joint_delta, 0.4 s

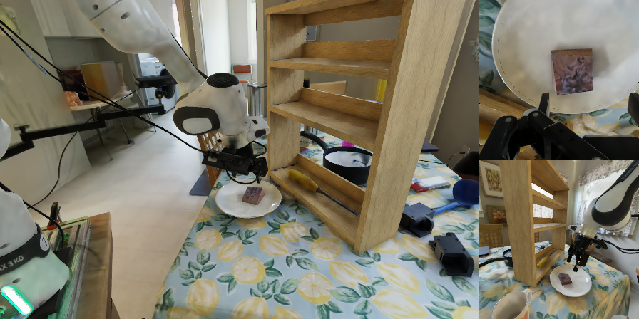R joints -2 17 11 -134 36 165 -62, 572 88 98, 25 24 -94, -62 78 3, 77. Camera 297 -529 490, 34 83 -43, 91 -40 -5

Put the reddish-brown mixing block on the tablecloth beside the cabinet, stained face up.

R510520489516479509499499
